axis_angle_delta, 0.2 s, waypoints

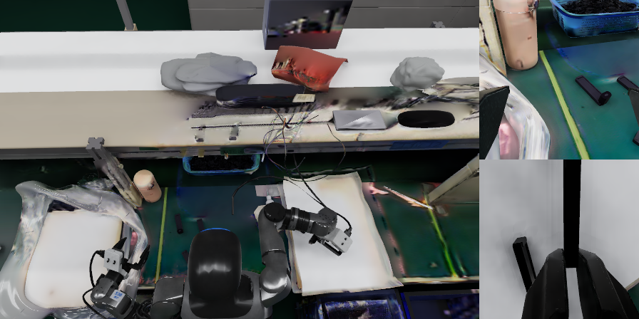R 174 -338 80, -14 -15 -98, -75 66 0, 7. L 163 280 149, 90 -34 -27, -34 -94 7, 82. Camera -96 -29 1101, 51 -3 -86, -4 -100 1

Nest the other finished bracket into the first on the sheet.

right position: -0.3 -0.1 1.4; rotation: -0.05 0.99 0.11 1.0; gripper: 0.0
left position: 0.0 0.0 0.0
